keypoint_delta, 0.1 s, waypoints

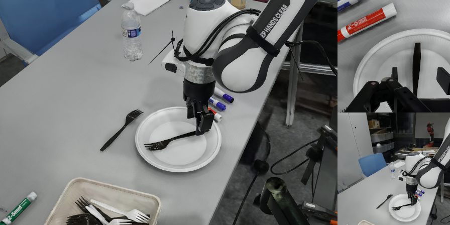R 70 679 652, -1 100 1, 32 1 -95, 61. Camera 732, 0 70 71, 100 0 0

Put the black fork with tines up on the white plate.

R502449498492502524509499471
